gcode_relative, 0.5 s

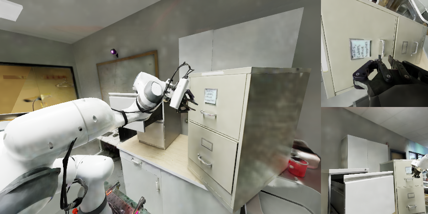R 436 -371 585, 68 -55 -48, -42 24 -88, 31. Camera -176 -552 734, 81 54 -23, 54 -84 -5

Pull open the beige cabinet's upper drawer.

G91 G1 X2.5 Y-11.6 Z-1.8 A0.1 B0.7 C-0.7 S30.7
